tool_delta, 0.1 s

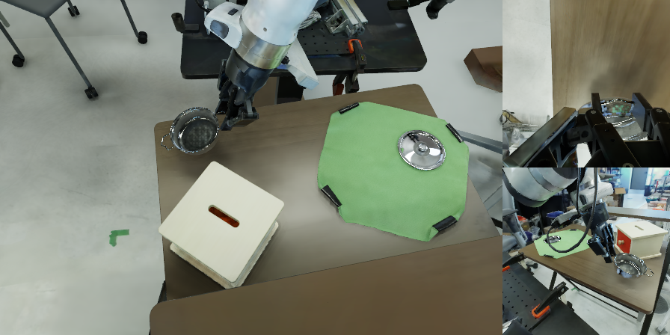R -49 560 400, -36 93 -10, 29 1 -96, 37. Camera 642, 0 89 46, 100 -1 0

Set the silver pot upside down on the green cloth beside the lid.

R515519453501528511463
